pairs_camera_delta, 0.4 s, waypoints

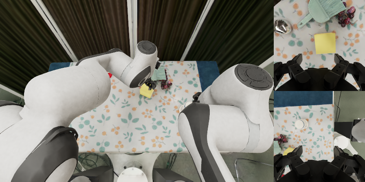R 224 105 586, 0 41 91, -6 91 -41, 85. L 33 -36 836, -1 37 93, 85 49 -19, 85. Camera 882, -1 -39 -92

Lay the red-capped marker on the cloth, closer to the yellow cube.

R: position x=+0 y=+0 z=+0 | L: position x=-144 y=+84 z=-41 rotation rx=-0.8 ry=+11.4 rz=+23.6 grip=+1
